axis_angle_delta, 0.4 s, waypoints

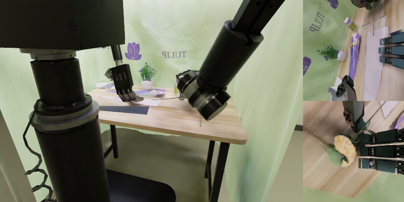R 562 -257 57, 0 -23 -97, -100 0 0, 9, tips -111 -72 125, -88 -85 116, -63 -101 117, -43 -121 111. L 535 102 103, 96 0 -27, -16 -81 -56, 114, tips -111 41 144, -161 174 130, -134 194 129, -109 215 122. Camera -374 -331 408, 88 27 -38, 29 -96 0

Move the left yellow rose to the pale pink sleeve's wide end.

right position: 0.1 5.5 -1.3; rotation: 0.96 -0.04 0.26 2.5; gripper: 0.8; index: 0.0 0.0 0.0; ring: 0.0 0.0 0.0
left position: 0.0 0.0 0.0; thumb: 0.0 0.0 0.0; index: 0.0 0.0 0.0; middle: 0.0 0.0 0.0; ring: 0.0 0.0 0.0
